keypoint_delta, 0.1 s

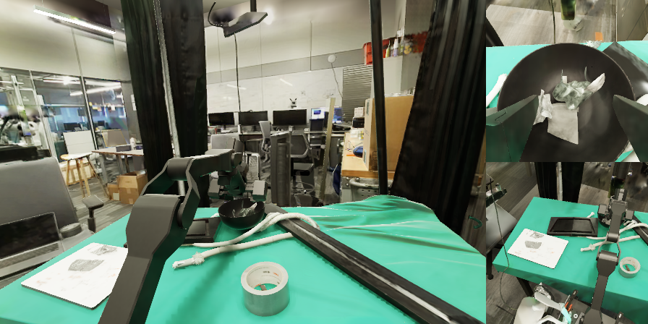R -17 284 704, 18 71 68, 97 0 -26, 69. Camera 397, -1 21 98, 100 5 0

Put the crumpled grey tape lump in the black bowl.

R499487495495497505509496502
